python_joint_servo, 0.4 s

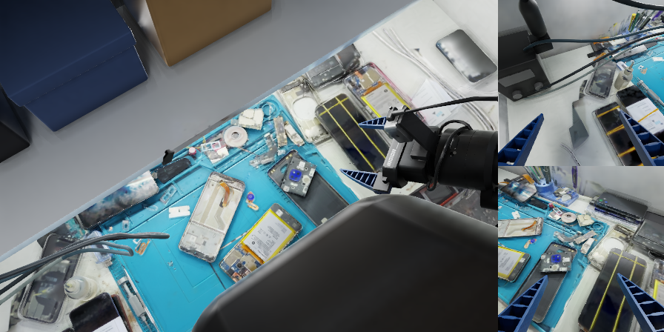R joints 35 -23 -35 -132 98 -66 36, 254 -313 92, 67 41 -62, 52 -85 0, 93. L joints 29 25 54 -123 -86 -78 -37, 249 409 155, 76 -33 -56, -40 -91 -1, 101. Camera 138 0 793, 27 -18 -95, -56 -83 0
right.servo_j([0.604, -0.394, -0.612, -2.303, 1.703, -1.159, 0.628])
right.gripper.move(0.093)
left.servo_j([0.509, 0.439, 0.948, -2.149, -1.493, -1.366, -0.650])
left.gripper.move(0.101)

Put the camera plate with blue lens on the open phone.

right.servo_j([0.538, -0.330, -0.340, -2.263, 1.894, -1.087, 0.563])
right.gripper.move(0.086)
